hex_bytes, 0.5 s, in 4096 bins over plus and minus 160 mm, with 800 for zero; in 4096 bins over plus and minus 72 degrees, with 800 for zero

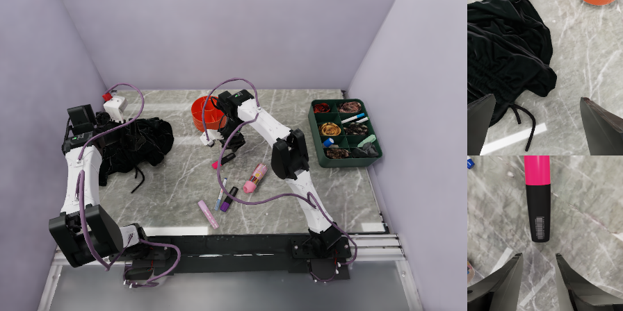R 3 881 547, -31 92 -25, -58 2 81, 34. L -331 739 502, 32 60 74, 94 -12 -31, 86. Camera 956, 2 86 50, 100 -2 0

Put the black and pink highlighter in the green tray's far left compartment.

80D8078017FD802802996800800800800800800000
